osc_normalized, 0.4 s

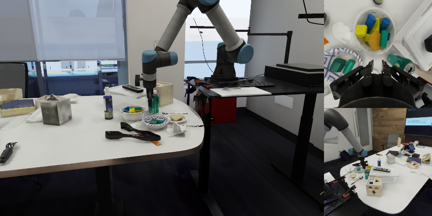R 537 197 102, -4 -28 -96, -11 -95 28, 27. Camera 712 1554 478, -17 -94 -29, -98 18 -1

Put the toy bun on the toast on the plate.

[0.357, 0.131, 0.079, -0.159, 0.009, -0.076, 0.35]
